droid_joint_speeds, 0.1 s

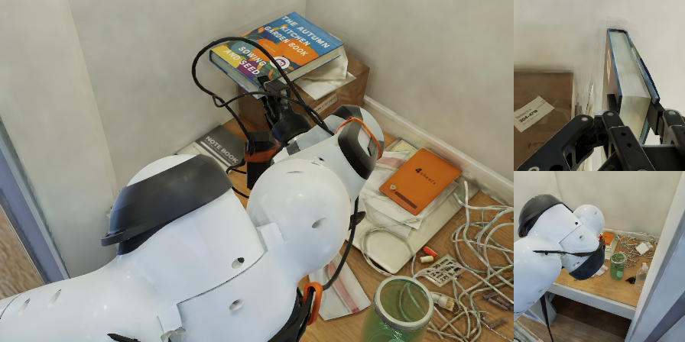R joints -34 59 52 -103 77 129 -57, 656 336 229, 19 98 7, -3 -7 100, 32. Camera 169 -361 915, 38 56 -74, 83 -56 0

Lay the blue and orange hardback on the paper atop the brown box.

[0.13, 0.11, -0.03, 0.23, -0.07, -0.02, 0.10, 1.00]
